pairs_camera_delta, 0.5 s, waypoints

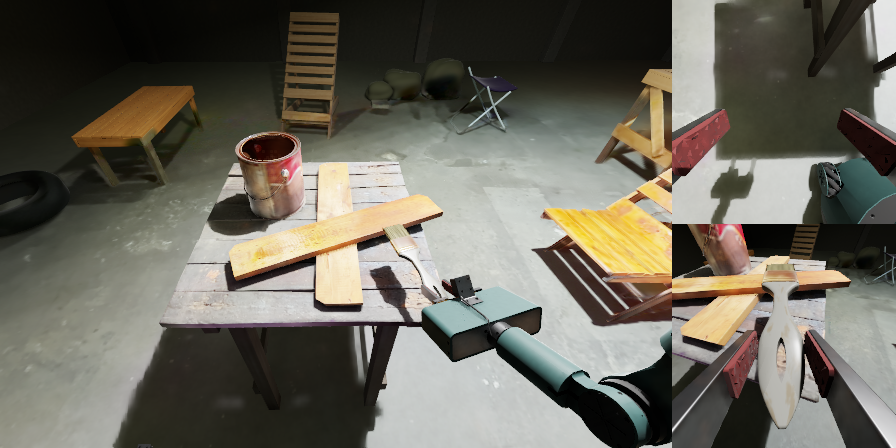R 188 121 536, -27 -23 94, 95 -19 23, 35. L -416 554 666, -1 37 93, 100 3 0, 86. Base. Camera 553, 0 -74 -67

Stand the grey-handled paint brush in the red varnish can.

R: position x=-10 y=-84 z=+11 rotation rx=+0.2 ry=-0.4 rz=+30.6 grip=-35 | L: position x=+0 y=+0 z=+0 | base forward=+0 left=+0 turn_left=+0.0
